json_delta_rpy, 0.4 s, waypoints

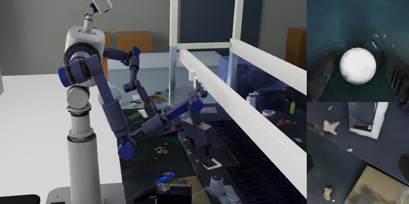R 530 -358 99, 18 10 -98, 51 -86 1, 82. L 414 228 -4, 44 -7 -90, -17 -99 0, 44. Camera 122 -1766 869, 12 93 -34, 99 -13 0

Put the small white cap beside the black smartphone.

{"right": {"position": {"x": 0.1, "y": 0.0, "z": 0.1}, "grip": 0.99}, "left": {"position": {"x": 0.1, "y": 0.0, "z": -1.4}, "grip": 0.27}}
